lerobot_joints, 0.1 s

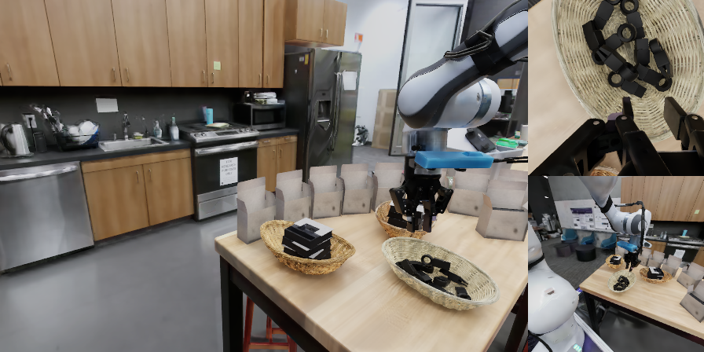R joints 1 -8 -12 -134 2 117 12, 429 -79 114, -19 9 -98, 41 91 0, 35. Camera 77 516 423, 84 -45 -31, -47 -88 1
{"j1.pos": 0.5, "j2.pos": -7.6, "j3.pos": -12.2, "j4.pos": -133.8, "j5.pos": 1.7, "j6.pos": 116.5, "j7.pos": 11.8, "grip.pos": 40}

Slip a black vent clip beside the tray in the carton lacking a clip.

{"j1.pos": 0.6, "j2.pos": -7.6, "j3.pos": -12.2, "j4.pos": -133.8, "j5.pos": 1.7, "j6.pos": 116.5, "j7.pos": 11.8, "grip.pos": 44}
